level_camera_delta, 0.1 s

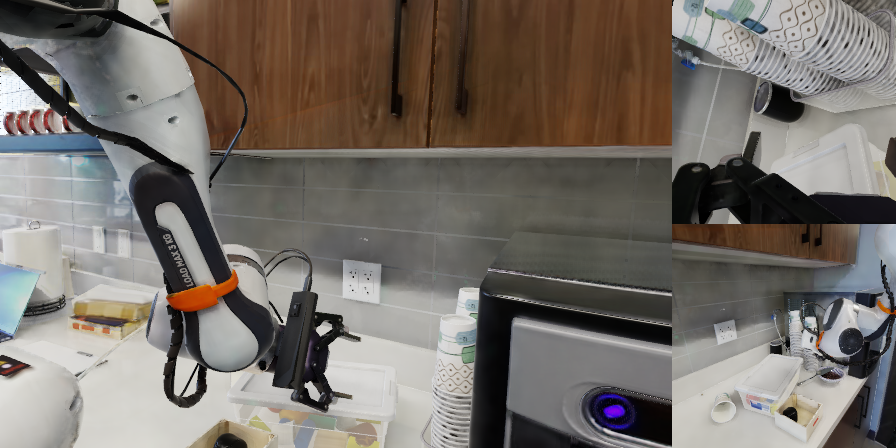R 41 322 662, 85 37 38, -14 84 -52, 89. Camera 545, 0 11 99, 100 -3 0

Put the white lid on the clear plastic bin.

R504501500500501500501
